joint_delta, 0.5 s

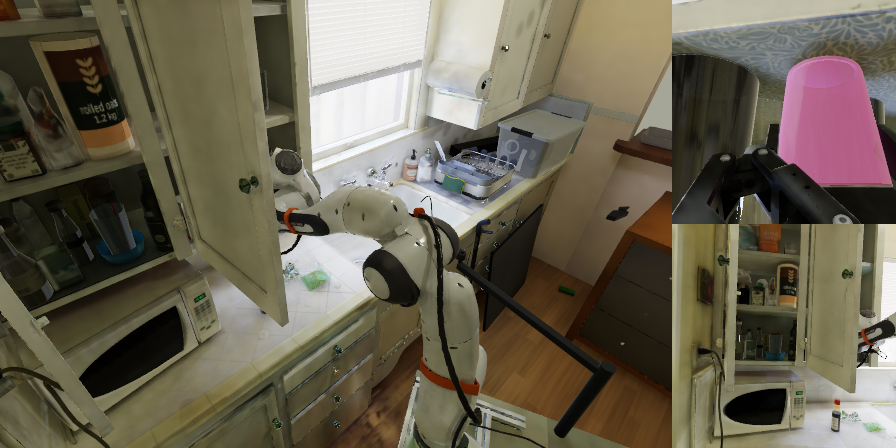R joints -9 12 -17 -95 -12 158 20, 722 -348 417, 64 -45 -62, 58 81 0, 71. Camera 57 515 1028, 33 -74 -58, -91 -41 0

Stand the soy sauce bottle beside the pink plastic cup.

R517442493443463495529518
